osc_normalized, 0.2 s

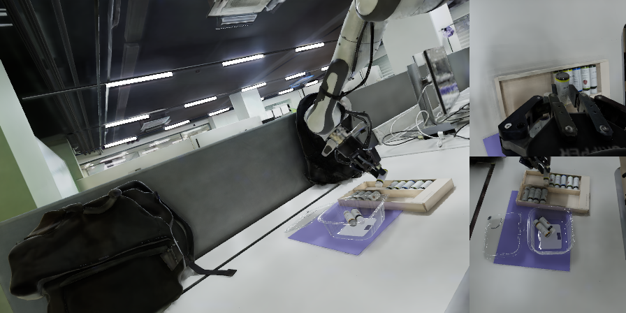R 563 -271 70, -45 -14 -88, -89 20 42, 21. Camera 70 572 362, 85 -52 -5, -50 -79 -37

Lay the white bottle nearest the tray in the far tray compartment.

[0.001, 0.002, 0.000, 0.002, -0.004, 0.001, 1.00]
